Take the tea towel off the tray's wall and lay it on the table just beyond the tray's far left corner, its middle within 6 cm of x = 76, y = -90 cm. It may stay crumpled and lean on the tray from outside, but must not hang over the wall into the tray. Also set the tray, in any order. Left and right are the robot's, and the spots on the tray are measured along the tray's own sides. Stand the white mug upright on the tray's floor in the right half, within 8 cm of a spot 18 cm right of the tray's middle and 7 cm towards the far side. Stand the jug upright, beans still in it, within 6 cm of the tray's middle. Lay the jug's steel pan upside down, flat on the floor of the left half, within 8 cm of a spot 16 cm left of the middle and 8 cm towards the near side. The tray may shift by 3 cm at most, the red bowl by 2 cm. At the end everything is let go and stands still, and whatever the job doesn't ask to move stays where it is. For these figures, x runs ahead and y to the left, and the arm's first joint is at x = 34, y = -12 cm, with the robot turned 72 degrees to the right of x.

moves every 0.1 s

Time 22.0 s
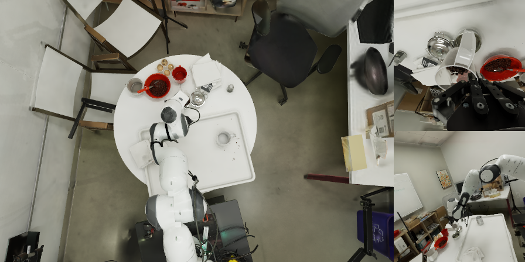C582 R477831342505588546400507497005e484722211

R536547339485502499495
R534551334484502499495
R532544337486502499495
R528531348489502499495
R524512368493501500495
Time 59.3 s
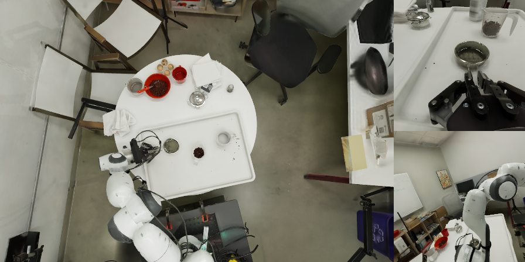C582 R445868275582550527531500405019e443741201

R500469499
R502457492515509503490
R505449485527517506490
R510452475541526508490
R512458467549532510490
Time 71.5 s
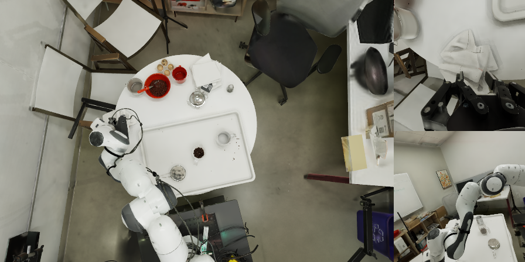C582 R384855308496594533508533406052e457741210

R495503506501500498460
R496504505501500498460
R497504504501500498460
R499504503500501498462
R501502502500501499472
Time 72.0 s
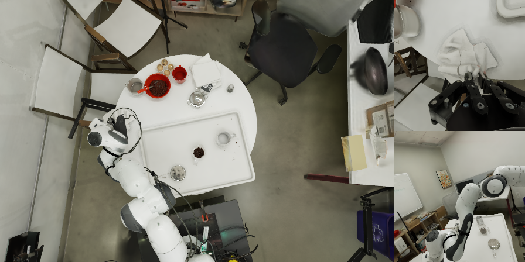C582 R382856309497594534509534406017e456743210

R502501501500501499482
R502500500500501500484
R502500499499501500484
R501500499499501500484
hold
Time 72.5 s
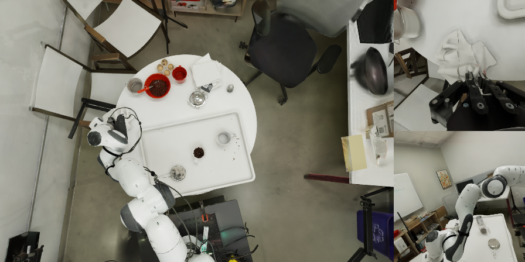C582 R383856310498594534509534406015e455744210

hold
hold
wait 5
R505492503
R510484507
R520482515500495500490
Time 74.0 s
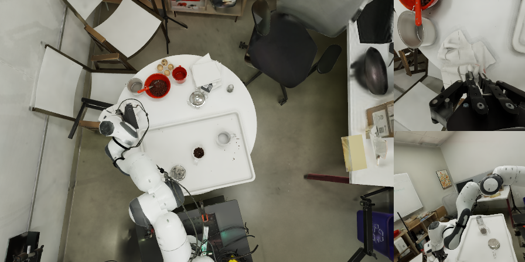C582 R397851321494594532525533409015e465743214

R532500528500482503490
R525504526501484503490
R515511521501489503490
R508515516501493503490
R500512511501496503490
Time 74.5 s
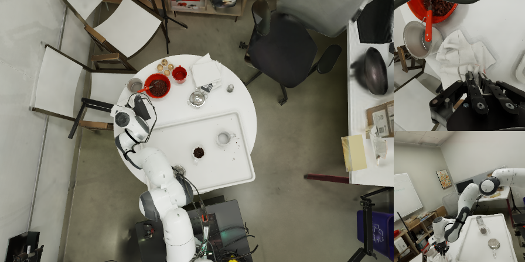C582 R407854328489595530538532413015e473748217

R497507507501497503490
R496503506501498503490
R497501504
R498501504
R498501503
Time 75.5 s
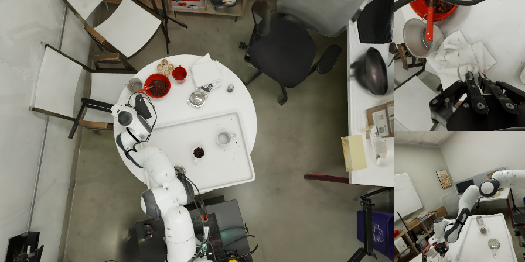C582 R407855330486594530539533414015e473751218

hold
hold
hold
hold
R500500500500500499533
R500500500500500499533
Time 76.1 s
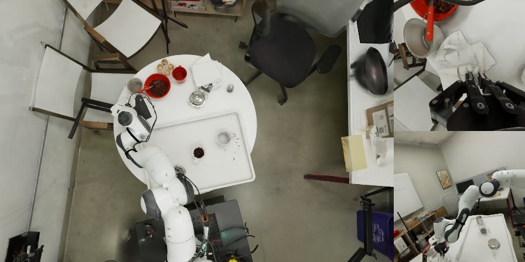C582 R407855330486594531538534414020e473751218

R500500500500500499532
R500499500501500499522
R500498500501500499513
hold
hold
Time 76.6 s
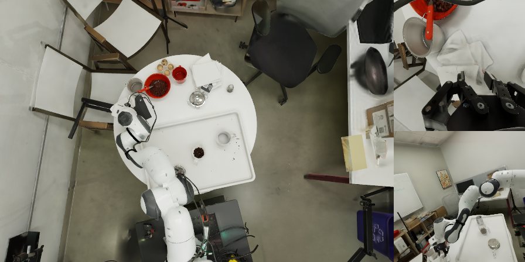C582 R406856329486594530539534414048e473751218

R501498501
R502498501
R502499501
R502499500
R502499500
hold
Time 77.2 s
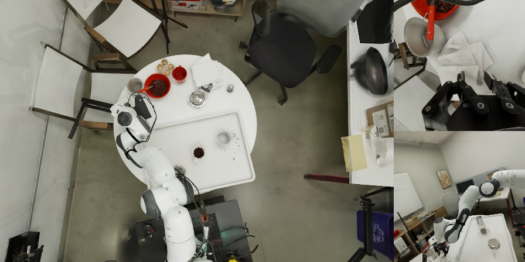C582 R406856330486594531539534415048e473751218

R503488495
R504476491
R507463483
R512455475
R520447460
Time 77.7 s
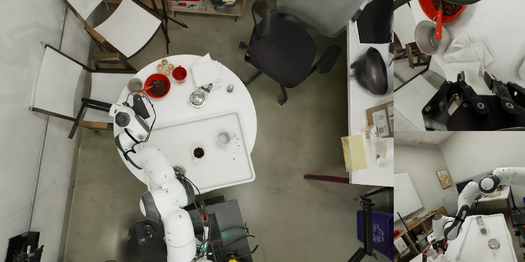C582 R406846329486593533538536415048e475742216

R527442447
R530440437497500500500
R531440430496499499500
R527450434497499499500
R522460441497499499500
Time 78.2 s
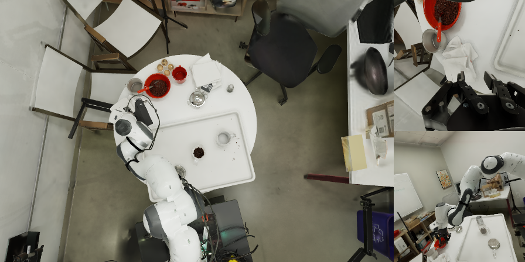C582 R415826316487593533538536415048e484718208

R514476455
R507488468497499501500
R501495479498499502500
R497498485498499503500
R496498489498499503500
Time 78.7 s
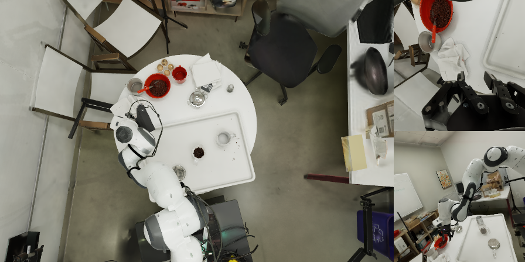C582 R419822308488594532538534414048e486709203

R495497491498499502500
R496496493
R498496495
R499497497
hold
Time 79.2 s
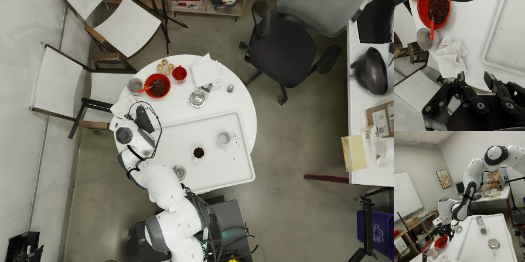C582 R417821306486594531538534414048e487708202

hold
hold
hold
hold
hold
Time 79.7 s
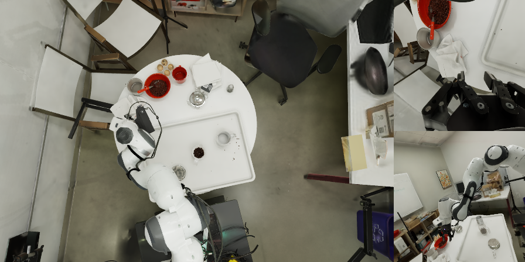C582 R418821306486594531539534414048e487708202

hold
hold
hold
hold
hold
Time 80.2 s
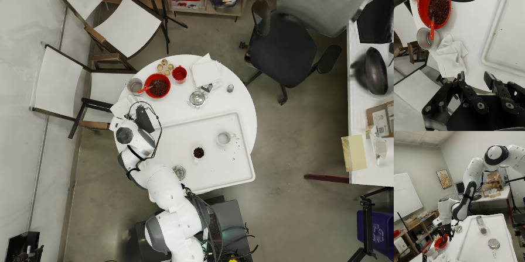C582 R418821306486594531539534414048e487708202

hold
hold
hold
hold
hold
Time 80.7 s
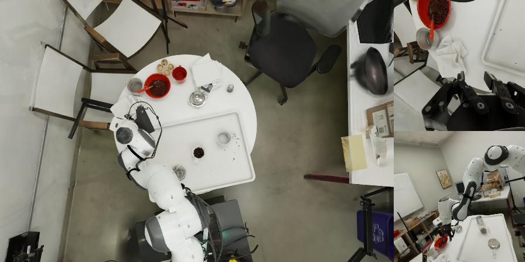C582 R418821306487594531539534414048e487708202

done
